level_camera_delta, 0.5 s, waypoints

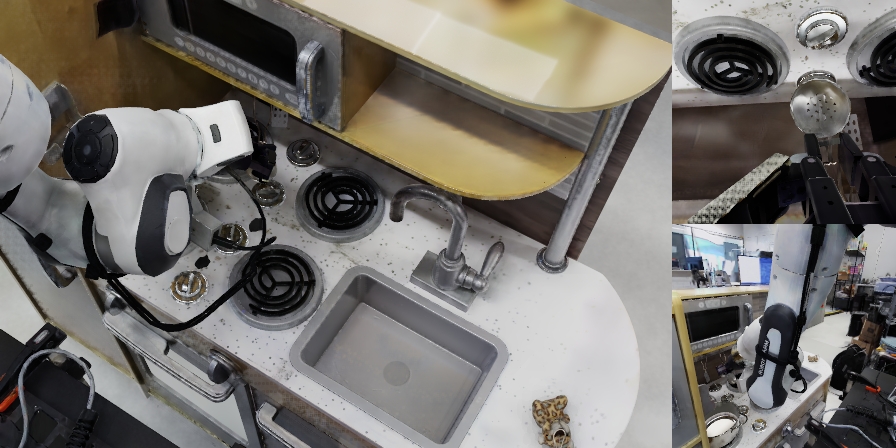R -103 857 688, 41 72 57, -81 -1 59, 17. Camera 990, 0 84 55, 100 0 0

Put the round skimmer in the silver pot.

R413489474468471519483
